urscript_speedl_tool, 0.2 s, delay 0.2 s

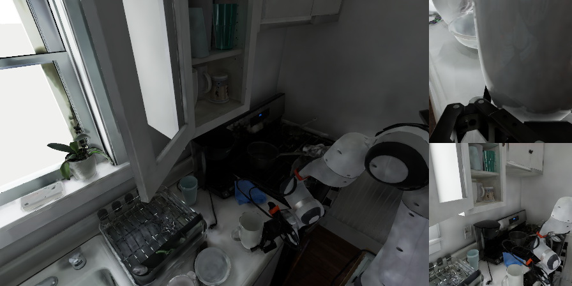R 139 825 482, -91 30 -28, -28 3 96, 79. Camera 855, 0 56 83, 100 0 0

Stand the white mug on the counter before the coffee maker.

speedl(in_tool([-0.017, 0.000, 0.005, 0.00, -0.02, 0.00]), a=5)
rq_move(141)
